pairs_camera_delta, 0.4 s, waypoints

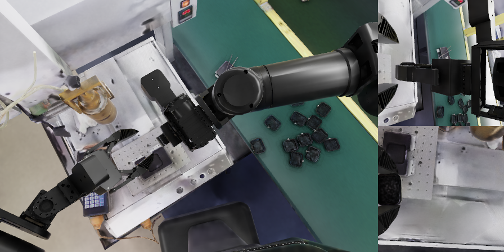R -44 18 655, -22 13 97, 78 -57 25, 46. L -110 45 575, 61 -42 67, 57 82 0, 59. Camera 754, 0 -25 -97

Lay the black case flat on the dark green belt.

R: position x=+0 y=+0 z=+0 rotation rx=-0.1 ry=+0.0 rz=+0.0 grip=-12 | L: position x=-82 y=+29 z=-70 rotation rx=+0.2 ry=-0.6 rz=-1.4 grip=+1
